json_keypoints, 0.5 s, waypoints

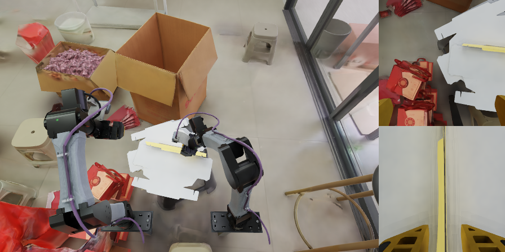R 325 1 540, 11 56 -82, 98 -22 -1, 25. L 269 274 808, 45 -3 -89, -7 -100 0, 92. Camera -113 -43 1435, 54 1 -84, 1 -100 -1
{"right": {"points": [311.2, -66.1, 638.8, 302.7, 5.4, 540.2, 346.8, -4.4, 539.6]}, "left": {"points": [215.6, 278.2, 915.5, 265.7, 218.3, 808.4, 273.0, 330.5, 808.1]}}

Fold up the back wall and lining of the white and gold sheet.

{"right": {"points": [235.9, -52.9, 675.7, 238.6, 16.0, 572.6, 298.5, 3.3, 584.6]}, "left": {"points": [215.5, 277.8, 915.5, 265.5, 217.7, 808.4, 273.4, 330.3, 808.4]}}
